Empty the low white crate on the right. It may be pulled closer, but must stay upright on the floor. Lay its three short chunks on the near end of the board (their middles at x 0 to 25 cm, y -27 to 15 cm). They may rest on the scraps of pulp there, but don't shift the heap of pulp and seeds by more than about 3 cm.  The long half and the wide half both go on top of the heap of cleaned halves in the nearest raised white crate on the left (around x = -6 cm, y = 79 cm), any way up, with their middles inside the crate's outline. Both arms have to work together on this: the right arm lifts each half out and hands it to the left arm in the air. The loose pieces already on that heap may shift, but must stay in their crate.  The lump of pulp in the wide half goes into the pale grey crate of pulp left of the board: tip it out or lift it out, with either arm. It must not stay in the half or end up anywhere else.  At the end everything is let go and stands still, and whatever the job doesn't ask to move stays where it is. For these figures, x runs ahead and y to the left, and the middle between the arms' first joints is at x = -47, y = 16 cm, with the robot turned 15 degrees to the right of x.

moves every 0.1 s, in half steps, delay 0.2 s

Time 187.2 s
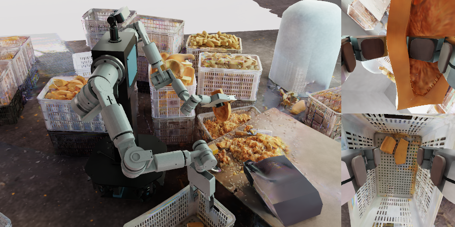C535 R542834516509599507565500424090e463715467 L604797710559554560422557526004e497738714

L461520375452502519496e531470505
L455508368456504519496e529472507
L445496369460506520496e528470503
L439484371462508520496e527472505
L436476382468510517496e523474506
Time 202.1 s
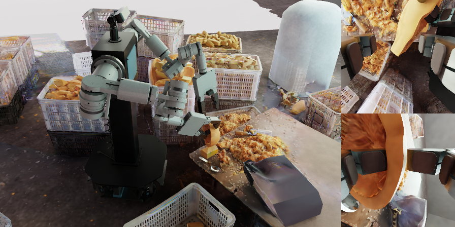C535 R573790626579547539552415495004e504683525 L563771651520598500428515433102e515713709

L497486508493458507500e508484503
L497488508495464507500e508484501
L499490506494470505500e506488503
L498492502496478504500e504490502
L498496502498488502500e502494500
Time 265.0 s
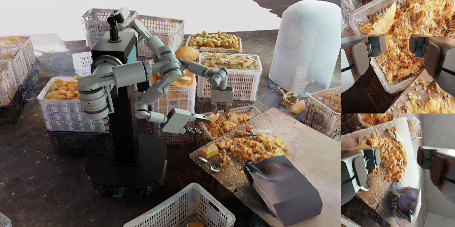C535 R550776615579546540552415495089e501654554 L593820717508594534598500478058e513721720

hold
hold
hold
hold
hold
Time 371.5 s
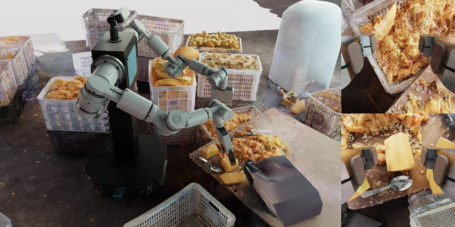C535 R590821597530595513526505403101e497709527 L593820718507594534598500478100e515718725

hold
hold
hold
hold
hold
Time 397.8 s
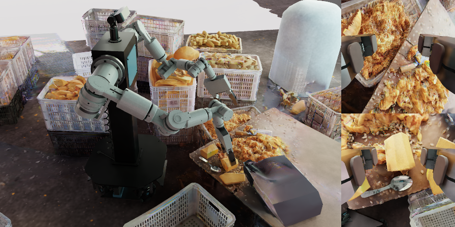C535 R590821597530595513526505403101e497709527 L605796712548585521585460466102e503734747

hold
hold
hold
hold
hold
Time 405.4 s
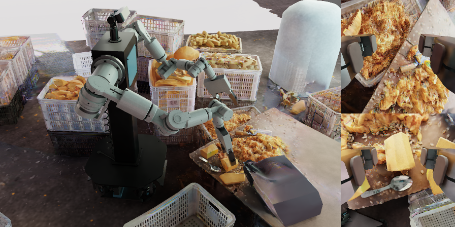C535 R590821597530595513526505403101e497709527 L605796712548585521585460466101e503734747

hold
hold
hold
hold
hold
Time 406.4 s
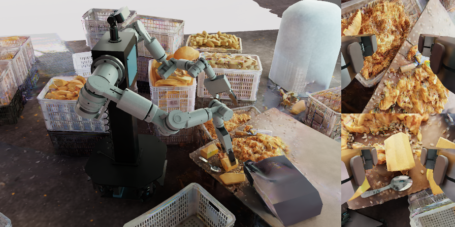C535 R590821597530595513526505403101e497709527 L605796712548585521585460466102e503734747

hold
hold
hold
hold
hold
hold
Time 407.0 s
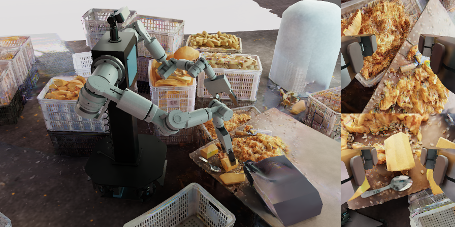C535 R590821597530595513526505403101e497709527 L605796712548585521585460466102e503734747

hold
hold
hold
hold
hold
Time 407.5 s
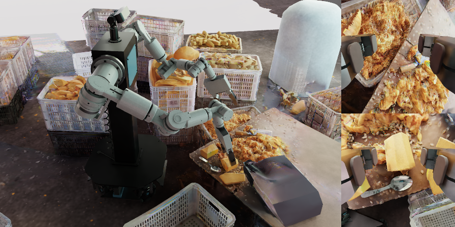C535 R590821597530595513526505403101e497709527 L605796712548585521585460466102e503734747

hold
hold
hold
hold
hold
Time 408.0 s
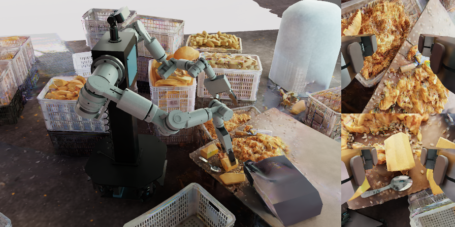C535 R590821597530595513526505403101e497709527 L605796712548585521585460466101e503734747

hold
hold
hold
hold
hold
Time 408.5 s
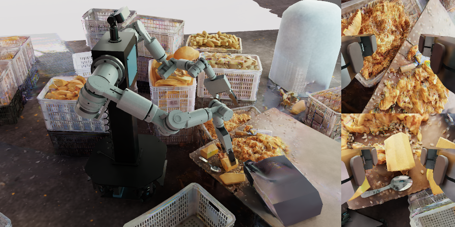C535 R590821597530595513526505403101e497709527 L605796712548585521585460466100e503734747

hold
hold
hold
hold
hold
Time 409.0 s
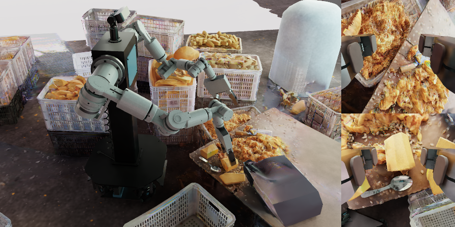C535 R590821597530595513526505403101e497709527 L605796712548585521585460466101e503734747

hold
hold
hold
hold
hold
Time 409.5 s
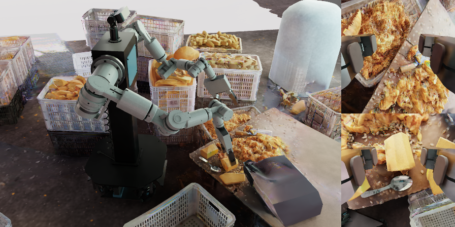C535 R590821597530595513526505403101e497709527 L605796712548585521585460466102e503734747

hold
hold
hold
hold
hold
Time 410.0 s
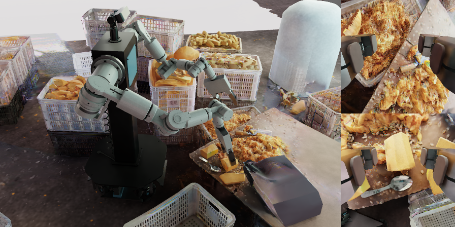C535 R590821597530595513526505403101e497709527 L605796712548585521585460466102e503734747

hold
hold
hold
hold
hold
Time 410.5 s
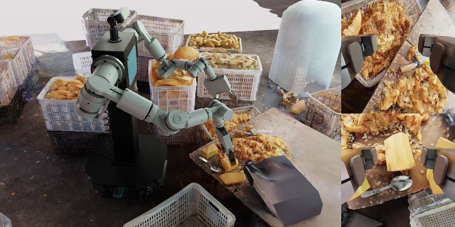C535 R590821597530595513526505403101e497709527 L605796712548585521585460466102e503734747

hold
hold
hold
hold
hold
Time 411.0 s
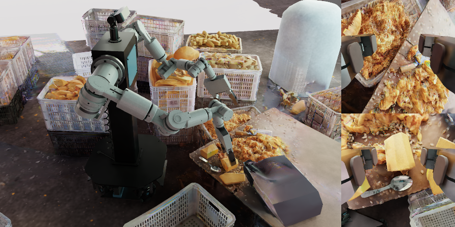C535 R590821597530595513526505403101e497709527 L605796712548585521585460466100e503734747

hold
hold
hold
hold
hold
hold
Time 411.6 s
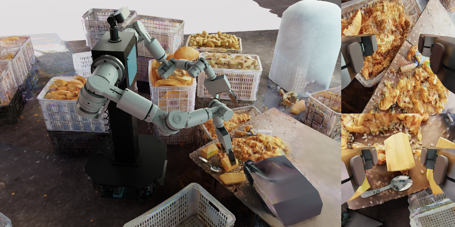C535 R590821597530595513526505403101e497709527 L605796712548585521585460466102e503734747

hold
hold
hold
hold
hold
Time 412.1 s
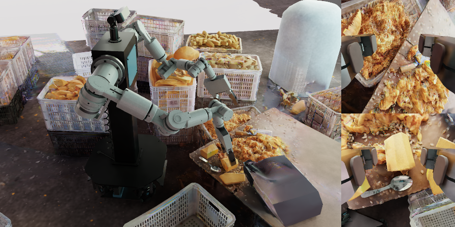C535 R590821597530595513526505403101e497709527 L605796712548585521585460466100e503734747

hold
hold
hold
hold
hold
hold
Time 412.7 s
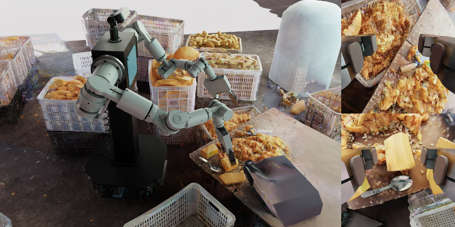C535 R590821597530595513526505403101e497709527 L605796712548585521585460466102e503734747

hold
hold
hold
hold
hold
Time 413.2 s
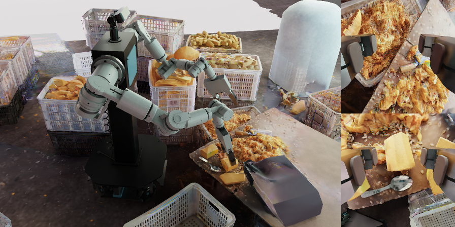C535 R590821597530595513526505403101e497709527 L605797712548585521585460466100e503734747

hold
hold
hold
hold
hold
hold
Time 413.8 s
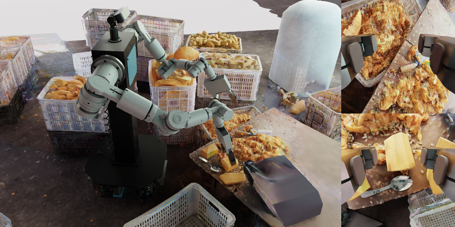C535 R590821597530595513526505403101e497709527 L605797712548585521585460466102e503734747

hold
hold
hold
hold
hold
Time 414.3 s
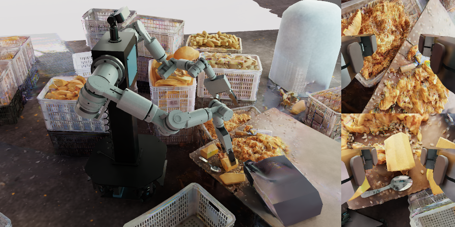C535 R590821597530595513526505403101e497709527 L605797712548585521585460466100e503734747

hold
hold
hold
hold
hold
hold
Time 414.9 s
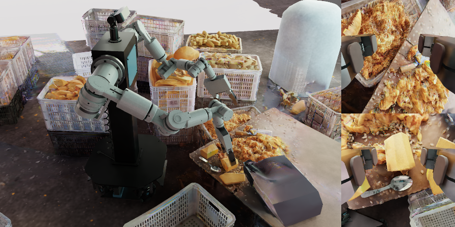C535 R590821597530595513526505403101e497709527 L605797712548585521585460466101e503734747

hold
hold
hold
hold
hold
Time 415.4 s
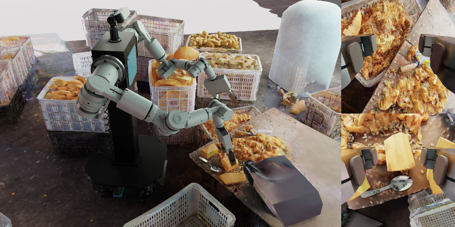C535 R590821597530595513526505403101e497709527 L605797712548585521585460466100e503734747

hold
hold
hold
hold
hold
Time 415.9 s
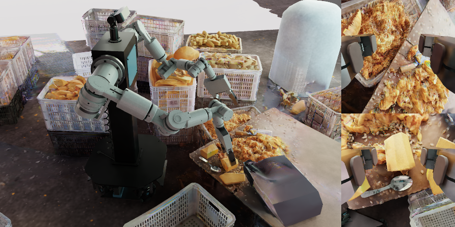C535 R590821597530595513526505403101e497709527 L605797712548585521585460466101e503734747

hold
hold
hold
hold
hold
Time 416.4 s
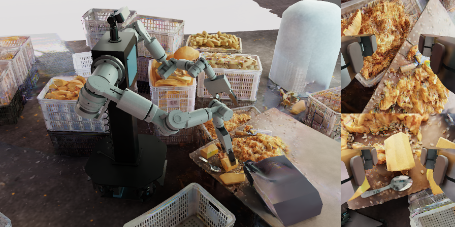C535 R590821597530595513526505403101e497709527 L605797712548585521585460466102e503734747

hold
hold
hold
hold
hold
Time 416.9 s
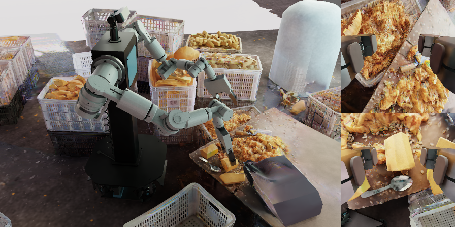C535 R590821597530595513526505403101e497709527 L605797712548585521585460466102e503734747

hold
hold
hold
hold
hold
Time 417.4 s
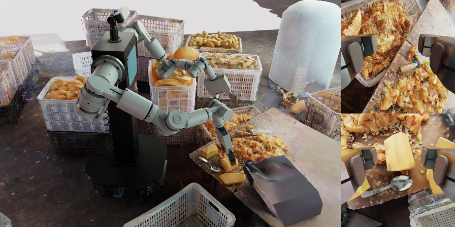C535 R590821597530595513526505403101e497709527 L605797712548585521585460466102e503734747

hold
hold
L531454487497500490500e514488495
L604334453489500471500e546450479
L661200424481502452500e579404464
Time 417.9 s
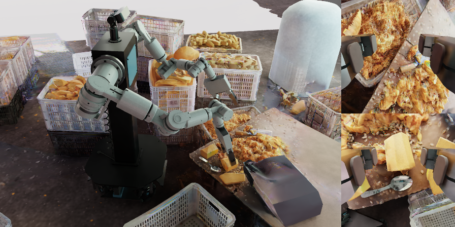C535 R590821597530595513526505403101e497709527 L607795711549584521585459466100e505731746

L609282447486502465500e554430477
L589258449486502463500e552420477
L590194439483502455500e557396470
L558284458487502467500e538428480
L522390482494502484500e515464492
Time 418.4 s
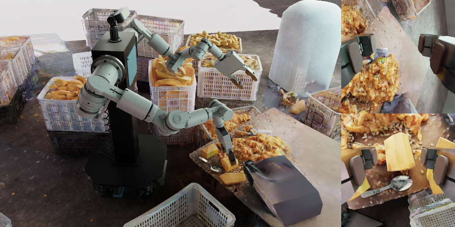C535 R590821597530595513526505403101e497709527 L639722695579560509560425473101e517715740

L509448491497500492500e508482495
L504476496
hold
hold
hold
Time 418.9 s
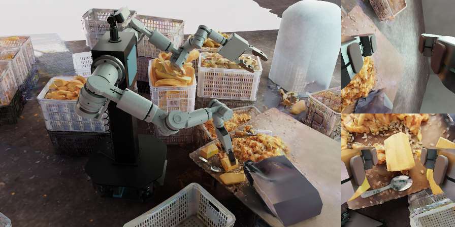C535 R590821597530595513526505403101e497709527 L642708692583555507555420476102e522705738

hold
hold
hold
hold
hold
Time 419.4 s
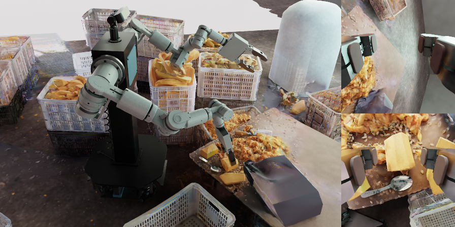C535 R590821597530595513526505403101e497709527 L642708692583555507555420476102e522705738

hold
hold
hold
hold
hold
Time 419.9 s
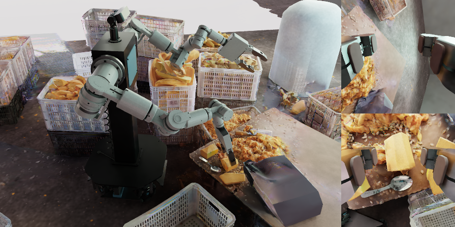C535 R590821597530595513526505403101e497709527 L642708692583555507555420476102e522705738

hold
hold
hold
hold
hold
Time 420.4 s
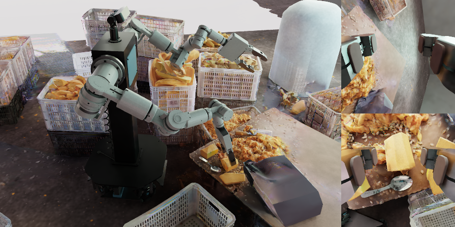C535 R590821597530595513526505403101e497709527 L642708692583555507555420476101e522705738

hold
hold
hold
hold
hold
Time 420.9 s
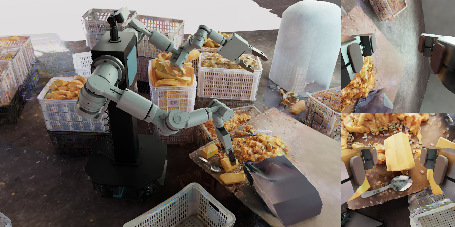C535 R590821597530595513526505403101e497709527 L642708692583555507555420476100e522705738

hold
hold
hold
hold
hold
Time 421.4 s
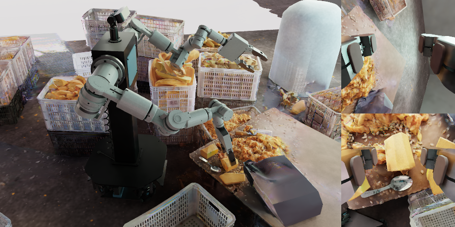C535 R590821597530595513526505403101e497709527 L642708692583555507555420476101e522705738

hold
hold
hold
hold
hold
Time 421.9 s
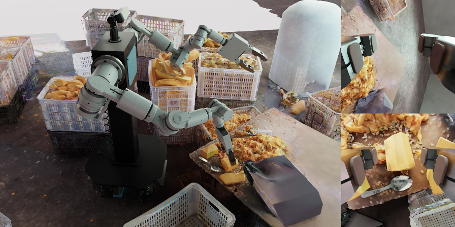C535 R590821597530595513526505403101e497709527 L642708692583555507555420476102e522705738

hold
hold
hold
hold
hold
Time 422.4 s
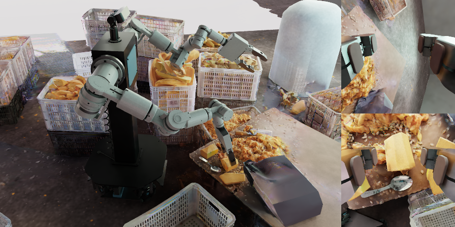C535 R590821597530595513526505403101e497709527 L642708692583555507555420476102e522705738

hold
hold
hold
hold
hold
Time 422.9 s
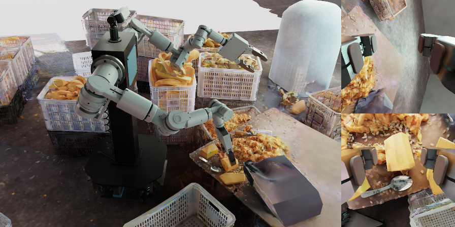C535 R590821597530595513526505403101e497709527 L642708692583555507555420476101e522705738

hold
hold
hold
hold
hold
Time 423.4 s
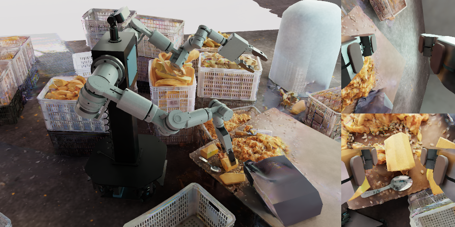C535 R590821597530595513526505403101e497709527 L642708692583555507555420476100e522705738

hold
hold
hold
hold
hold
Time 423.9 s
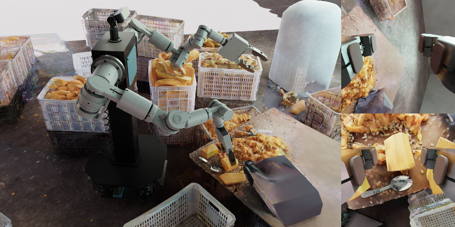C535 R590821597530595513526505403101e497709527 L642708692583555507555420476101e522705738

hold
hold
hold
hold
hold
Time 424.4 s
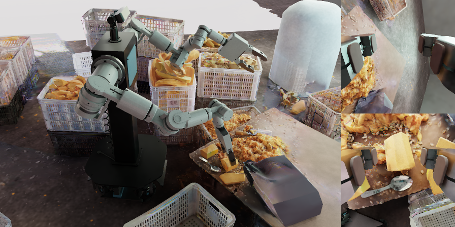C535 R590821597530595513526505403101e497709527 L642708692583555507555420476102e522705738

hold
hold
hold
hold
hold
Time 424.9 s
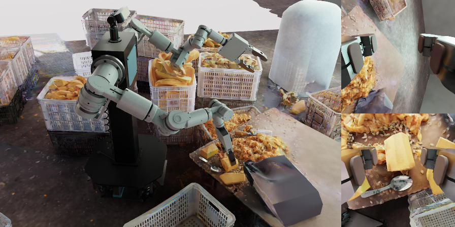C535 R590821597530595513526505403101e497709527 L642708692583555507555420476102e522705738

hold
hold
hold
hold
hold
hold
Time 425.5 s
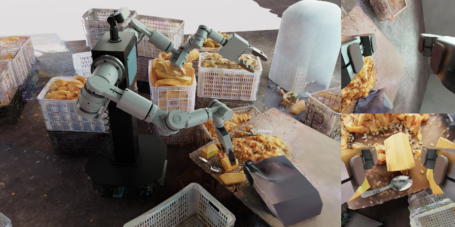C535 R590821597530595513526505403101e497709527 L642708692583555507555420476102e522705738

hold
hold
hold
hold
hold
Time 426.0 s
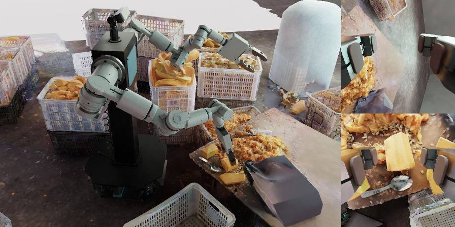C535 R590821597530595513526505403101e497709527 L642708692583555507555420476102e522705738

hold
hold
hold
hold
hold
hold
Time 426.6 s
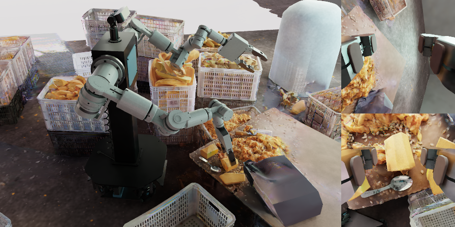C535 R590821597530595513526505403101e497709527 L642708692583555507555420476102e522705738

hold
hold
hold
hold
hold
